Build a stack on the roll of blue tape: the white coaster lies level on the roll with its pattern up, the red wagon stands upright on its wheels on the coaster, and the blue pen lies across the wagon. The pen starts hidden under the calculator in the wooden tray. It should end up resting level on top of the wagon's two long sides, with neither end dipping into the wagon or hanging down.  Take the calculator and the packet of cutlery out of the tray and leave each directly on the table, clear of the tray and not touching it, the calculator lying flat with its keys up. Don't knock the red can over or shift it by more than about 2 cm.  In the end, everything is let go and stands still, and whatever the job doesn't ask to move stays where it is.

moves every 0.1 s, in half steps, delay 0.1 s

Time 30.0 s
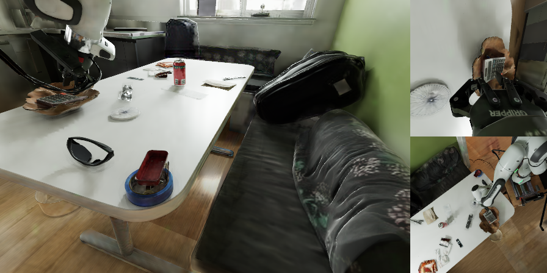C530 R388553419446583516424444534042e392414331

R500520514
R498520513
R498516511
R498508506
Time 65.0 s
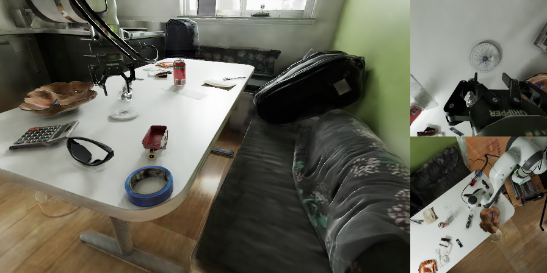C530 R424560428501600498415500448072e394423340

R503540528504492501500
R503540528504492501500
R501540527506492502500
R501538527506494502500
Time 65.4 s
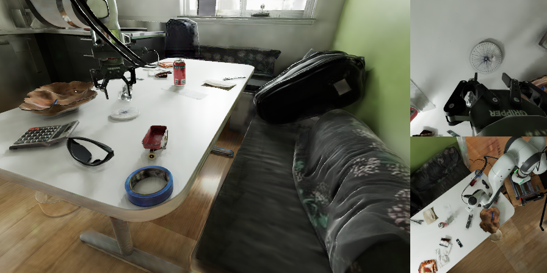C530 R424563429501600498416499446072e395425341

R502532526506496502500
R503526524504496501500
R503522524
R503520524
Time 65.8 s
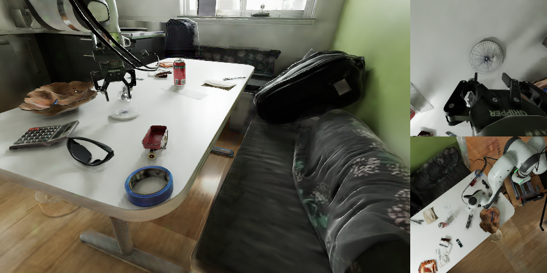C530 R424565429501600498416500445072e395426342

R503520524
R504520519
R503516514
R502510508
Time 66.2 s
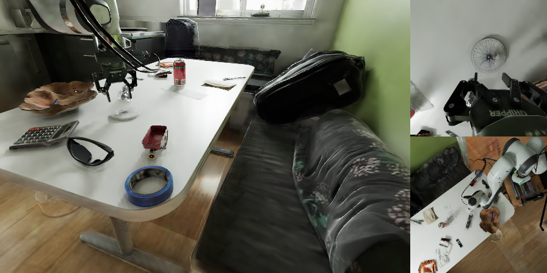C530 R424567432501600500417500444072e396428343

R501502503
hold
R499494497
R498494496
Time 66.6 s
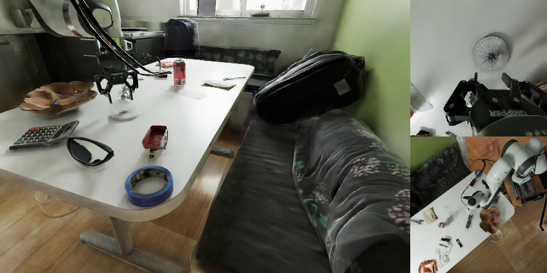C530 R425568433501600500417500444072e396429344

R498496496
R498496496
R498496496
R498496496
R499496494
R499496494
R501510491499500502516
R502522487499500502516
R503532485499500502513
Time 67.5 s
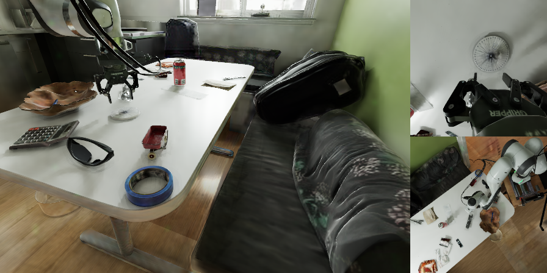C530 R424568432500600500417500444087e396429344

R503538485
R505540489
R506538492
R506532494
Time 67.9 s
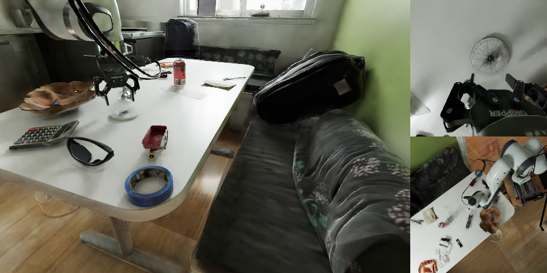C530 R424571431500600499417499444088e397430345

R507530497
R507530497
R506530499
R507528500
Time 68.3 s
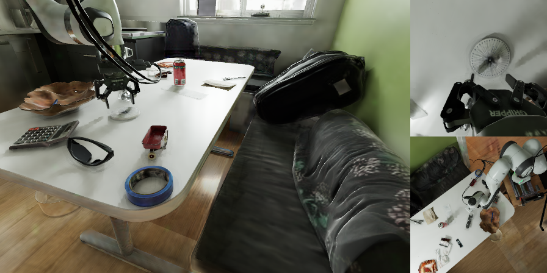C530 R424574430499600499417499444088e398432345

R506524502
R506518502
R508516503
R508514503
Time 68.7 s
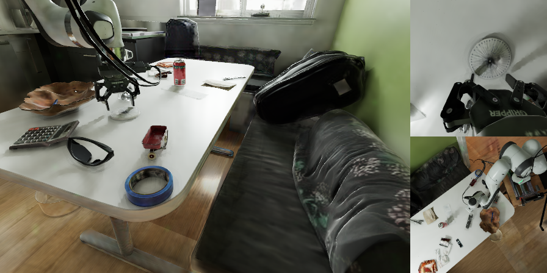C530 R424575430499600499417499444088e398432346

R508514503
R506514502
R505510503
R502506504
R501502506
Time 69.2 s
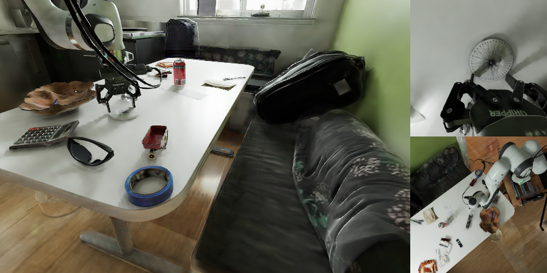C530 R425577430500600500417499444088e398433346

R501498506
R501498503
hold
hold
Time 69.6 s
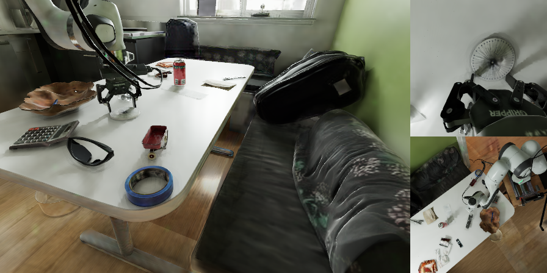C530 R425577430500600500417500444088e398434346

hold
R502502494
R504502491
R505502489
R504502491
R500500493
R500500493
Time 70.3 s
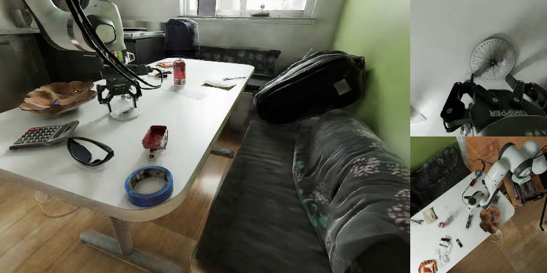C530 R426577430500600500417500444088e399434346

R500500493
R500500493
R500500493
R499500494
R499500494
R499500494
R499498497
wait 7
R498496499
R499498497
R501498496
R499498494
R500498493
R500496493
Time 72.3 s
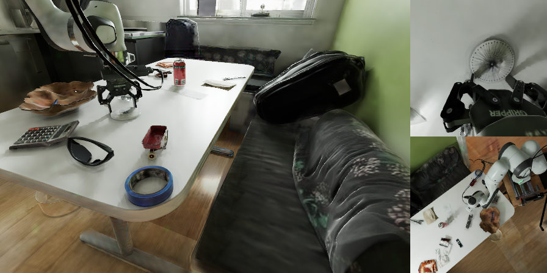C530 R426577429500600500417500444088e399434346

R499496494
R499496494
R498496496
R498496496
R498496496
R499498497
hold
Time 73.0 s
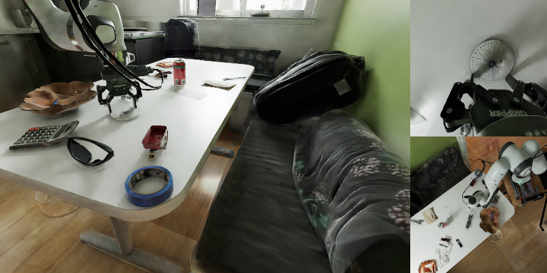C530 R426577428500600500417500444088e399433346

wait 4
R501500498
R502500497
R502500497
R502500497
hold
hold
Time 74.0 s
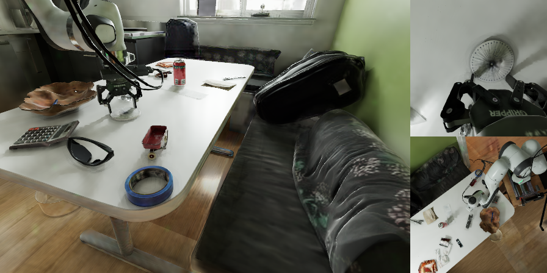C530 R427577428500600500417500444088e399433345

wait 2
R500500500500500500488
R501500498501500498488
R500500500501500498489
hold
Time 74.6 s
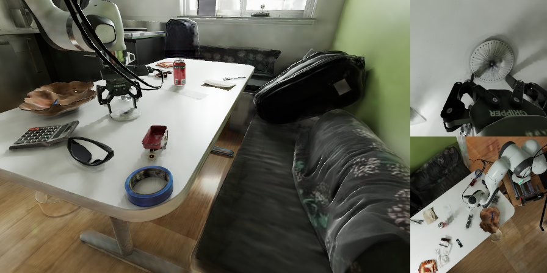C530 R426577428500600500417500444088e399433345

hold
hold
hold
R501454498500504500490
R501406498500508500490
